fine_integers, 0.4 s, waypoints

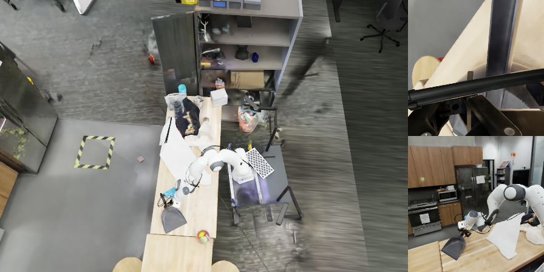R 698 252 96, 56 11 -82, -69 -49 -54, 64. Camera 425 956 2787, -5 -46 -89, -99 11 -1
69752,25159,9604,-23305,13135,-6380,6400

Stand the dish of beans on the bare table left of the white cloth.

64436,21685,16383,-22935,14008,-6202,6422
